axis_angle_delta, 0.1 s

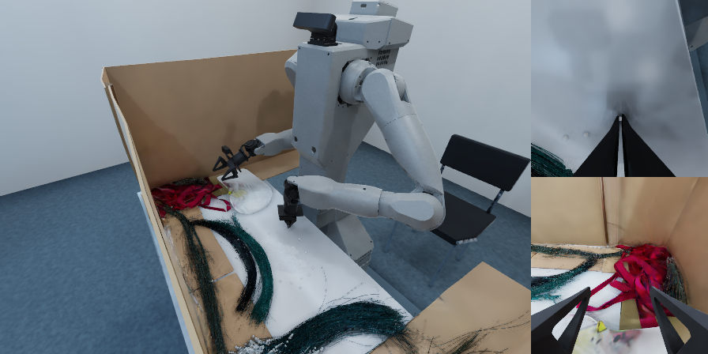R 444 -246 133, 93 1 -37, 1 -100 0, 89. L 303 120 12, -2 -3 -100, -84 54 0, 4. Camera 850 728 821, -47 -68 -56, -82 57 0

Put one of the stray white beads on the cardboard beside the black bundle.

right position: 0.0 0.0 0.0; gripper: 8.9
left position: 0.0 0.0 0.8; gripper: 0.0
